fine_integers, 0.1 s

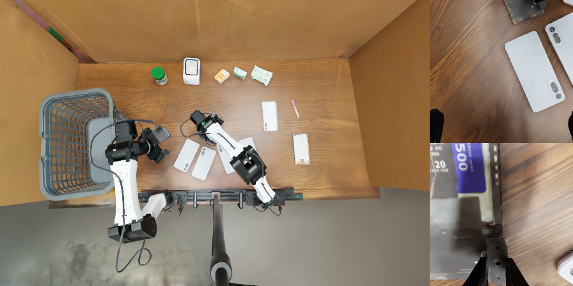R 319 32 29, -2 0 -100, -50 -87 2, 14. L 258 238 213, 26 -33 -91, -77 -64 2, 95. Camera 141 1 1019, 15 0 -99, 0 -100 0
31896,3217,2899,30267,-8025,-326,1357,25782,23751,21256,26175,-12252,5648,9470

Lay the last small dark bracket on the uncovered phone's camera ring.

32289,4092,3473,30685,-7990,-6,946,25791,23753,21272,26176,-12253,5654,9520
